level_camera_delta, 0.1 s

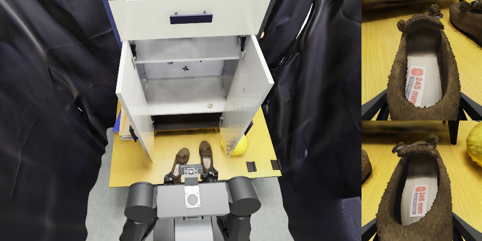R 164 1401 382, -6 39 92, 100 0 7, 72. L -60 1403 340, 32 39 86, 94 0 -35, 70. Camera 1449, -2 88 48, 100 2 0

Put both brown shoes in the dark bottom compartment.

R500500500500500500459 L500500500500500500460
